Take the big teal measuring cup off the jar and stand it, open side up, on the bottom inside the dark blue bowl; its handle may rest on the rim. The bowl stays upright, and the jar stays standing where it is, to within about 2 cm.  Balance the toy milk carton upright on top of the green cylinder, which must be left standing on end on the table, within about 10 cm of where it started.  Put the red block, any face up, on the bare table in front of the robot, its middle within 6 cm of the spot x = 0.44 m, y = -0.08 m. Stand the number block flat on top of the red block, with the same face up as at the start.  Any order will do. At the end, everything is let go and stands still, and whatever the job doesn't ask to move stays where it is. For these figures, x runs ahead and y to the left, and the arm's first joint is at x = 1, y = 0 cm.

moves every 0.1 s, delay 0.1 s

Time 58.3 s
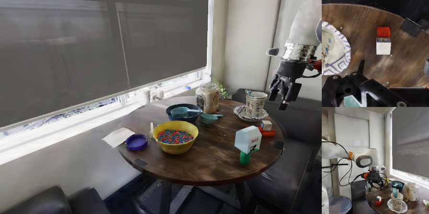C522 R603569395483599503479500402088e691491300

hold
hold
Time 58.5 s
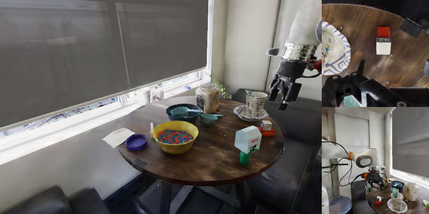C522 R603569395483599503479500402088e691491300

done
